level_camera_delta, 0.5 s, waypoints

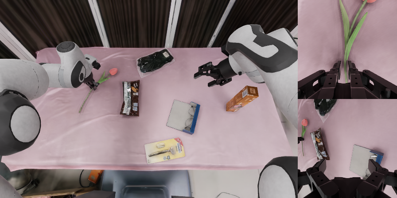R 251 653 376, -53 85 3, 83 53 -15, 85. L -302 845 442, 2 100 -1, 88 -2 -48, 15. Camera 866, 2 92 40, 100 -2 0

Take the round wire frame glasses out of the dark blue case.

R504499515506487501499 L499459503500502502527
